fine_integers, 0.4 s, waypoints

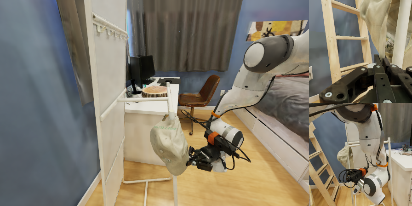R 373 150 54, -9 97 21, 99 8 7, 5. Camera 101 420 481, 84 -38 -39, -43 -90 -3
37340,14995,5435,-9617,-11336,-12775,516

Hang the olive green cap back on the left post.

37328,14994,5490,-9670,-11300,-12848,4363
